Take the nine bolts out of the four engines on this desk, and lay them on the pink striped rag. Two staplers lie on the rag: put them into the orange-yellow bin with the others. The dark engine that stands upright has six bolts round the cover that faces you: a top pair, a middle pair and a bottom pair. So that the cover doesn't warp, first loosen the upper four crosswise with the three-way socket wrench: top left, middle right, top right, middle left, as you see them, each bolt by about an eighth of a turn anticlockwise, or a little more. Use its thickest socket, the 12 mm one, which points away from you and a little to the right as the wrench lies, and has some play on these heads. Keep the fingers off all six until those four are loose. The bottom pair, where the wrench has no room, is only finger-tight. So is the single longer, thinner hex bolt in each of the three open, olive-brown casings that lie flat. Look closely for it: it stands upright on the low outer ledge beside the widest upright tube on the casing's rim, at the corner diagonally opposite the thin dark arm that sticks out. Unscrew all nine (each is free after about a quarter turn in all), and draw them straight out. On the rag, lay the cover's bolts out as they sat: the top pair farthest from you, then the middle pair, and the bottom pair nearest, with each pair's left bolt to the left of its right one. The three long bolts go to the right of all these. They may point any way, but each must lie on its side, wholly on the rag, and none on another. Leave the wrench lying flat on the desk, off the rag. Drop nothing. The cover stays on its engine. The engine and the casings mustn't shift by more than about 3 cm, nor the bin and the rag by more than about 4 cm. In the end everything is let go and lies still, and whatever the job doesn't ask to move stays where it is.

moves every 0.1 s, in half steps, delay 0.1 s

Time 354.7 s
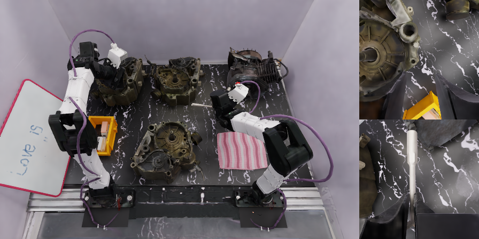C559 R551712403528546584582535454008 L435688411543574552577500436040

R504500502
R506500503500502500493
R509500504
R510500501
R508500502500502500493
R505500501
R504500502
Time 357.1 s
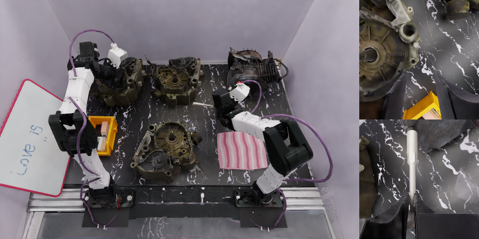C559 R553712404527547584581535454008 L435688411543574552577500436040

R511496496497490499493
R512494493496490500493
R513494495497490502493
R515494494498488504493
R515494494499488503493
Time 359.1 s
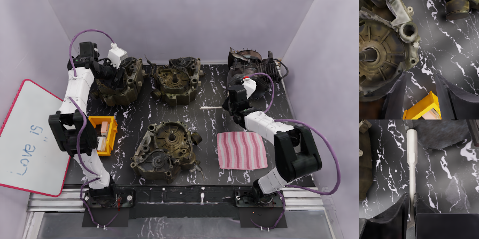C559 R557711403508554584590533470008 L435688411543574552577500436040

R504496495
R502496496
R502496496
R502496496
R502496496
R502496496
R502496496
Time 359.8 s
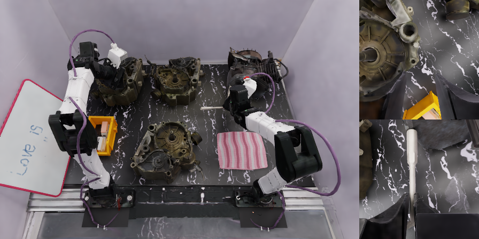C559 R558711403506554584590534472008 L435688411543574552577500436040

R501496497
R501496497
R501496497
R501496497
R499496498500502496493
R499498498499500491493
R498498501497500488493
R498498501497500483493
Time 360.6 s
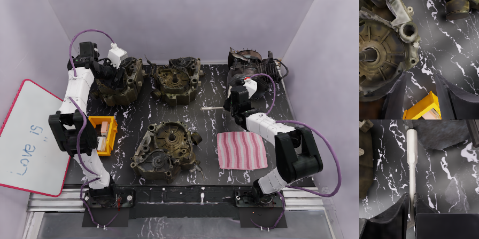C559 R558711403506553585590534473008 L435688411543574552577500436040

R498498501496502481493
R499498503495502480493
R498498504492502479493
R499498505492502479493
R498500508491502477493
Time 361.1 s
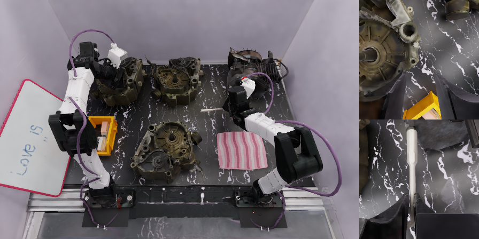C559 R558710402509554584593526473008 L435688411543574552577500436040

R498500508493502476493
R497502511493502476493
R494506510492502479493
R490508511492500479493
R490508511492500479493
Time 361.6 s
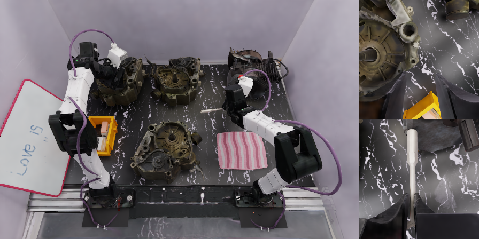C559 R559709401516554583595516472008 L435688411543574552577500436040

R490510511491500477493
R490508511491500477493
R490510511491500477493
R490510511491498477493
R490510511490498476493
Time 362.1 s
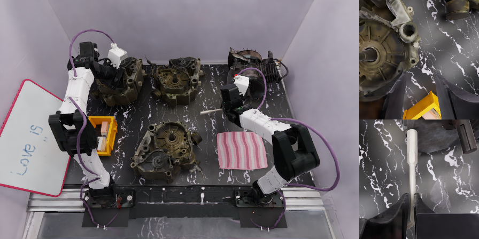C559 R558709401521554582596505472008 L435688411543574552577500436040

R490510511490498476493
R490510511490498476493
R490510511490498476493
R490510511490498476493
R490510511490500476493
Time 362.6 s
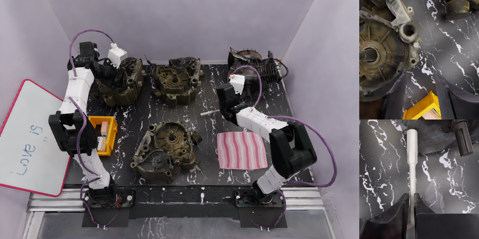C559 R558709401527553580596493472008 L435688411543574552577500436040

R490512511490500476493
R490512511490500476493
R490512511490498476493
R490512511489498474493
R490512511489498474493
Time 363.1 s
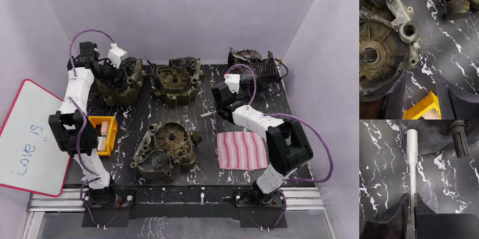C559 R558709401533552579595482473008 L435688411543574552577500436040

R490512511488498472493
R490514511489498469493
R490514511488498468493
R490514511487498466493
R490514511487498466493
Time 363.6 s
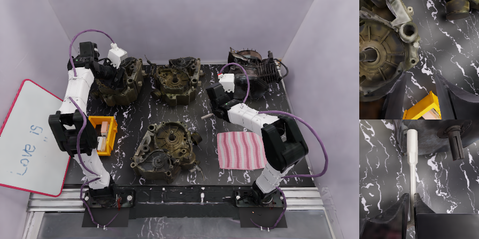C559 R558709402540550577591467474008 L435688411543574552577500436040

R489514509487498466493
R489516509487498466493
R489516509487498466493
R489516509487498466493
R489516509485498467493
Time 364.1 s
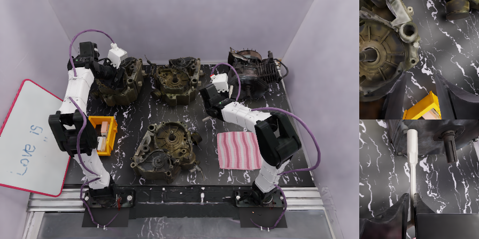C559 R558709402548545575584452476008 L435688411543574552577500436040

R489516509486498469493
R491516508485498471493
R491516508487498475493
R491516508490498478493
R491516508489498481493
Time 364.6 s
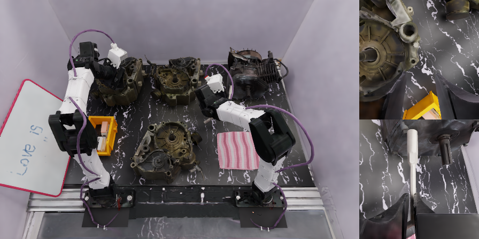C559 R558709402553541574577441478008 L435688411543574552577500436040

R492516507492496486493
R492516507491496489493
R497516506493492492493
R499518505495490496493
R500518504496486500493
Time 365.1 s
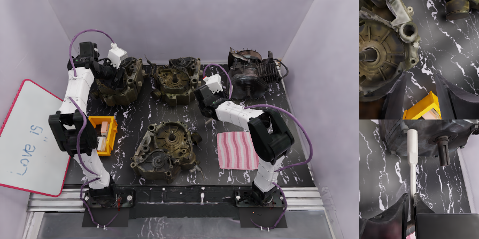C559 R558709402553540574575436481008 L435688411543574552577500436040

R504518502499484505493
R504516502499482510493
R504514502496482514493
R504514502496482516493
R504514502497484518493
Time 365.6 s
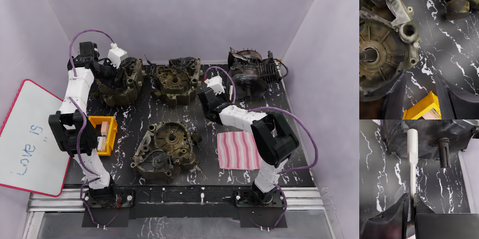C559 R560710401548540578578439484008 L435688411543574552577500436040

R503514501498484520493
R500516500498486520493
R499514498496488516493
R496514498496490514493
R494514494495490512493
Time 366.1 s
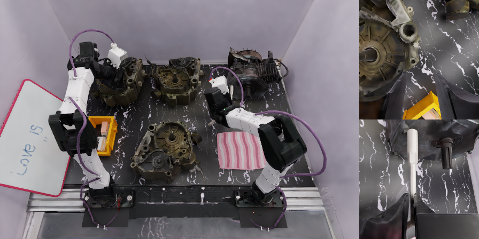C559 R561710401540543581583446487008 L435688411543574552577500436040

R495516491497492511493
R493516488496492509493
R493516483495494508493
R486512480494494506493
R480508477494494506493
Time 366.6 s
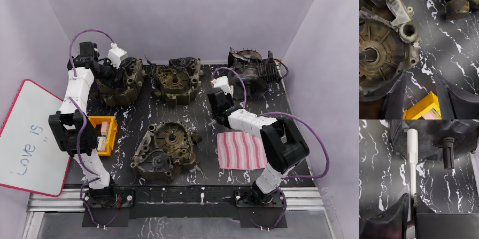C559 R561710401538543582585450487008 L435688411543574552577500436040

R478508478493494504493
R478510478492494502493
R474512476491494501493
R472510477491494501493
R472506477491496501493
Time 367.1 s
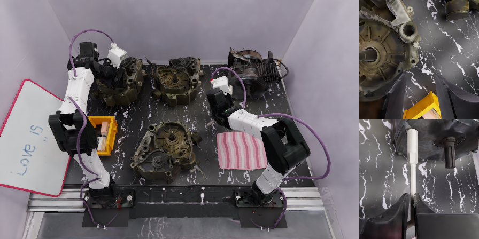C559 R559709400536544582586451488008 L435688411543574552577500436040

R473502479493498500493
R478500483493498500493
R483496487
R489494490
R490494492
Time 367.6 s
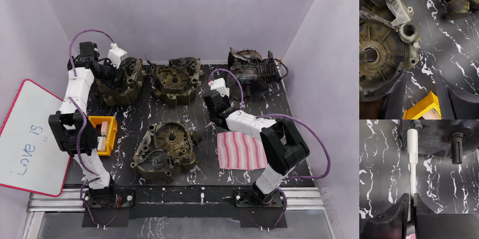C559 R557710398535546582587451490008 L435688411543574552577500436040

R490494492
R490494492
R491494493
R496496493
R500498496
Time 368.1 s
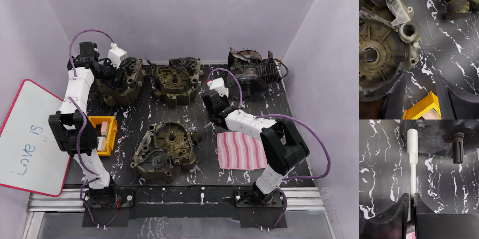C559 R555710397535547581587451491008 L435688411543574552577500436040

hold
hold
R501496502
R499496503
hold
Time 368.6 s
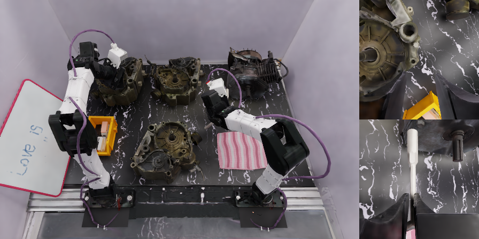C559 R556710397535547581586450491008 L435688411543574552577500436040

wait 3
R498500489
R497500479
R494502478506508515493
R495510480509514527493
R500522484508520537493
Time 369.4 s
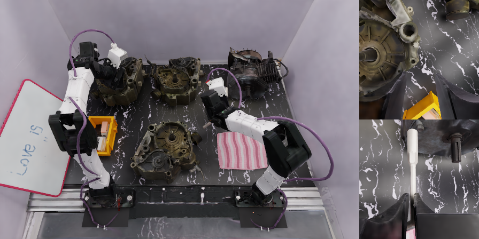C559 R553706396533545583589457488008 L435688411543574552577500436040

R501532486508524542493
R502538487508524544493
R500538488507524547493
R500540488508524549493
R498540489507522551493
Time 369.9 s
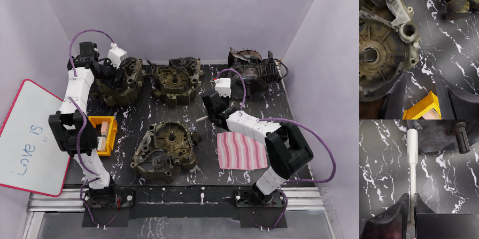C559 R551706397534544583594482471008 L435688411543574552577500436040

R497542490508522553493
R493540492508520553493
R490538494509520555493
R489536497510520557493
R493532504508516549493
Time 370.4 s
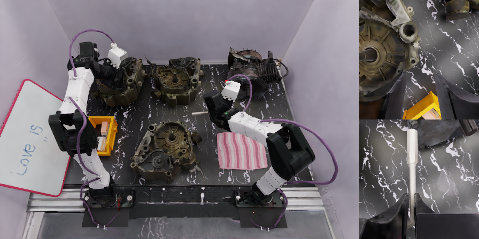C559 R550708397533546582590511458008 L435688411543574552577500436040

R496530509505510536493
R499530510502506527493
R501530509499502517493
R502534511495498512493
R502536511493496509493
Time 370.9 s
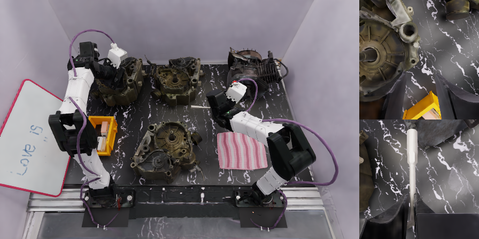C559 R551707399532546583584526453008 L435688411543574552577500436040

R500536512492496507493
R497536511491494505493
R495538508491494505493
R492536507493494504493
R491536505493494504493
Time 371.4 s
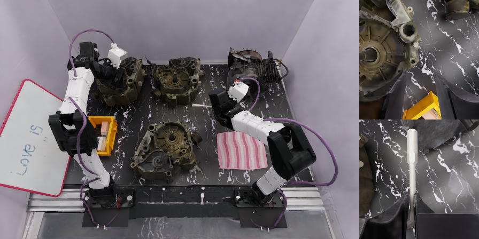C559 R552707400532546583583528452008 L435688411543574552577500436040

R491536505492494502493
R492536502492494502493
R494534501492494502493
R497522499494496501493
R499512498
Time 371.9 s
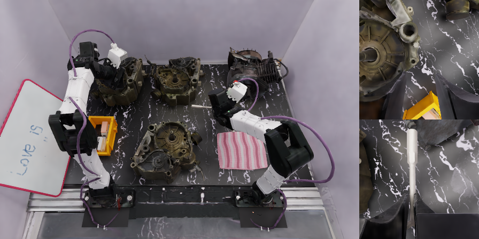C559 R551711401529549582584528453008 L435688411543574552577500436040

R501508497
R502508496
R504508495
R504506495
R504506495
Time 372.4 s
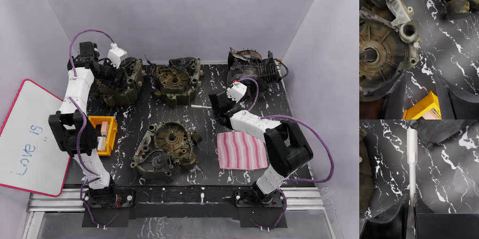C559 R551711401528550582584528454008 L435688411543574552577500436040

R502504496
R503502498
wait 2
R503500501
R501500502
R502500503
R503500505
R502498508
R501496509
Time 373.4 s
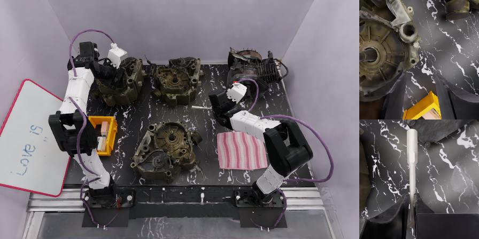C559 R551713401529550581584527453008 L435688411543574552577500436040

R499494510
R497492511
R496490514
R495488515
R494486513
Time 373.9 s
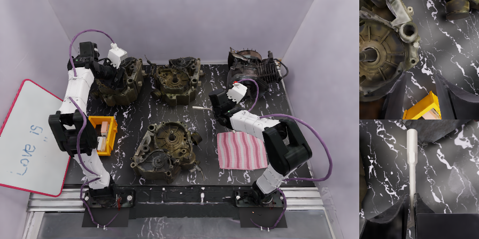C559 R552714401530551581584525453008 L435688411543574552577500436040

R492484514
R491482512505500504493
R491480512505500504493
R491480512505500504493
R491482512505500504493
R493488509
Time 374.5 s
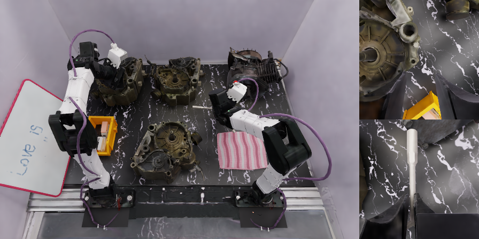C559 R552712402530550581584526453008 L435688411543574552577500436040

R497496502
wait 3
R501502502
R504502502
R506500503500502500493
R509498504
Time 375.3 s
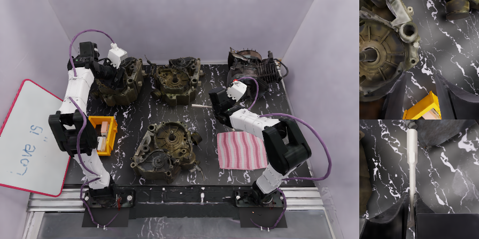C559 R552712403529550581584527453008 L435688411543574552577500436040

R511498503
R508498502500504500493
R508498502
R506498503
R506498503
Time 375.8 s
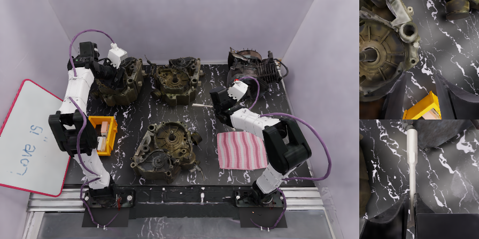C559 R552712403530550581584527452008 L435688411543574552577500436040

R506500503
R506498503
R507500500
R507498500
R507498500
R507498500
R506500499
R506500499
R506500499
R506500499
R504500500
R504500500
R504498500
R504500500
R504500500
R504500500
R506498499500498500493
R508498498500496500493
R511498498498492501493
R512496497497490499493
R513496495497488499493
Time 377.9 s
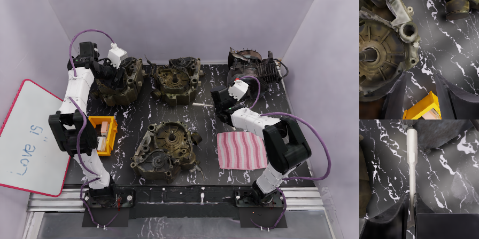C559 R553712404528551581584528453008 L435688411543574552577500436040

R514496492497486499493
R514496492498486501493
R512498493500486500493
R513498495500486500493
R513498495500488500493
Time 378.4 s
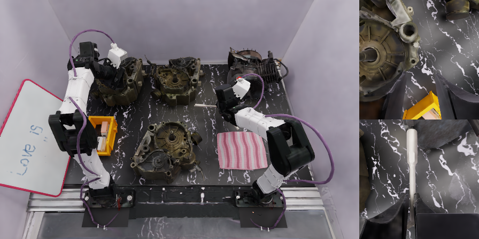C559 R554711404523554581586527458008 L435688411543574552577500436040

R512498493500486500493
R513498495502486499493
R513498495502486499493
R511498496502486499493
R511498496502488499493
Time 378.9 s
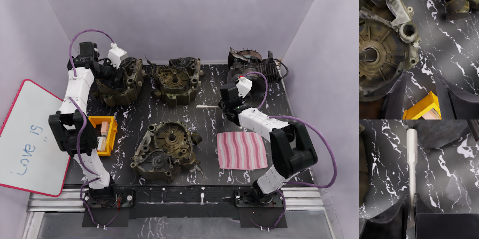C559 R556711403517556581589527463008 L435688411543574552577500436040

R511498496502488499493
R510498497503488501493
R511498496503486501493
R510498497503486501493
R509500495502486499493
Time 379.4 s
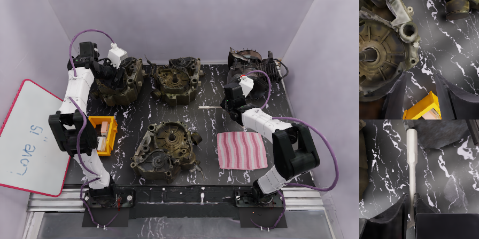C559 R557710403512557581591527467008 L435688411543574552577500436040

R507500496503490498493
R505500497503492498493
R504500495504494500493
R502500496504496500493
R502500496
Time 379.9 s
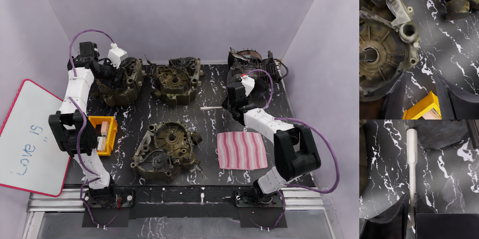C559 R558710403509557582592527471008 L435688411543574552577500436040

hold
hold
hold
hold
hold
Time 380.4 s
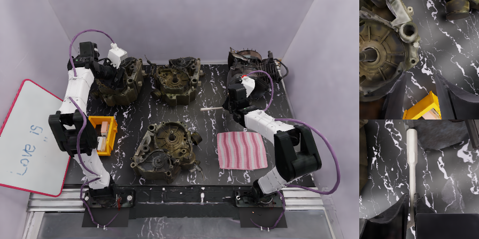C559 R558711403509556582592527472008 L435688411543574552577500436040

R499500498500500496493
R497502499498500489493
R497502499498500485493
R497504499498500480493
R498504501497502479493
R499504503496502477493
R499504505496502477493
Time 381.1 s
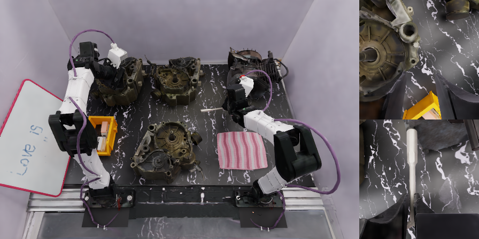C559 R558711402511555583594521473008 L435688411543574552577500436040

R497504506497502479493
R496504509495504480493
R497504511496504481493
R494504513495502484493
R485504514496498486493
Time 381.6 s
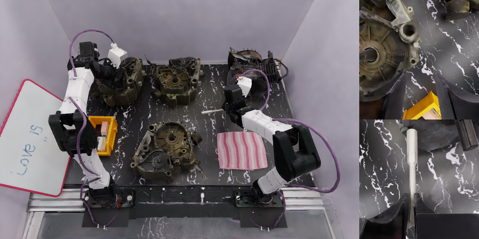C559 R560711401519555581595511470008 L435688411543574552577500436040

R479502512496496489493
R475502513496494489493
R472504512496494489493
R472504512494494490493
R474506511494494490493
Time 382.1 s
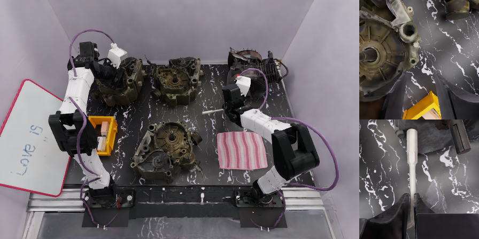C559 R561711402523554581595505469008 L435688411543574552577500436040

R473506509494494490493
R473506509494494490493
R473506509494494490493
R473506509494494490493
R473506509494494490493
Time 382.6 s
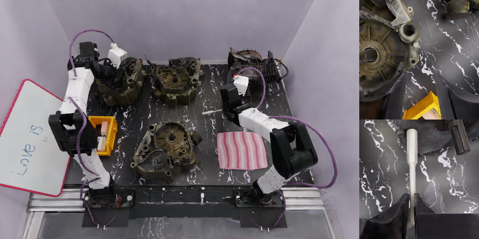C559 R561711402526554580595500469008 L435688411543574552577500436040

R473506509495494491493
R474506511495494491493
R476506510495494491493
R476506510494494490493
R476506507495494491493
